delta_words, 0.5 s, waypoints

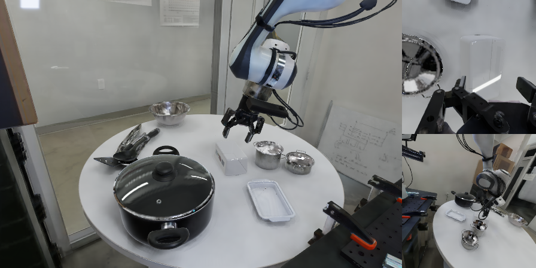R 130 404 773, -31 95 -7, -92 -31 -23, 81. Camera 504, 1 44 90, 100 -2 0

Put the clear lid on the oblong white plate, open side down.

R left 17 down 37 away 7 cw 1
